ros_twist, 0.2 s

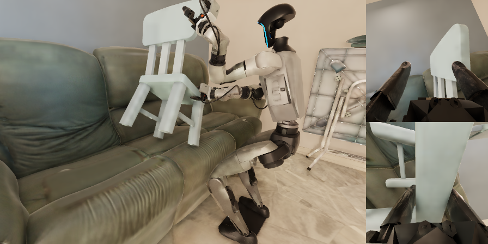R 373 130 762, 97 26 -4, 15 -46 88, 46. L 296 252 1102, 82 -21 52, -2 -94 -35, 79. Camera -234 891 902, 63 -71 -31, -74 -67 1

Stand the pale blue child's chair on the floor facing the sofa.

right_twist: {linear: {x: 0.000, y: 0.000, z: 0.000}, angular: {x: 0.00, y: 0.00, z: 0.00}}
right_gripper: {position: 0.000}
left_twist: {linear: {x: 0.005, y: -0.130, z: 0.007}, angular: {x: -0.01, y: 0.07, z: 0.12}}
left_gripper: {position: 0.079}
